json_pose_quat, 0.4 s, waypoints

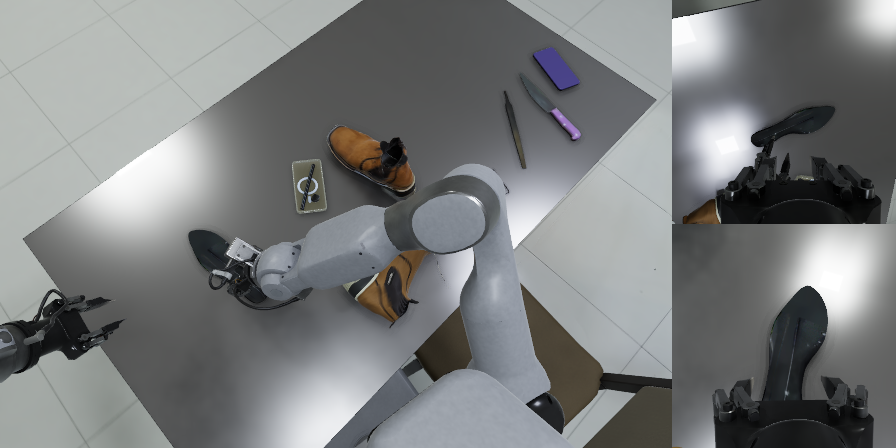R 543 47 70, 47 24 -85, 51 -86 4, 76. L 500 256 327, 23 -46 -86, 97 1 25, 36. Camera 146 36 1104, 33 -22 -92, -56 -83 0
{"right": {"position": [0.543, 0.047, 0.070], "rotation": [0.054, -0.926, -0.259, -0.269], "gripper": 0.076}, "left": {"position": [0.500, 0.256, 0.327], "rotation": [0.253, 0.700, 0.663, -0.078], "gripper": 0.036}}

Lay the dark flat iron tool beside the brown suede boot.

{"right": {"position": [0.563, 0.058, 0.015], "rotation": [0.056, -0.926, -0.257, -0.270]}, "left": {"gripper": 0.037}}
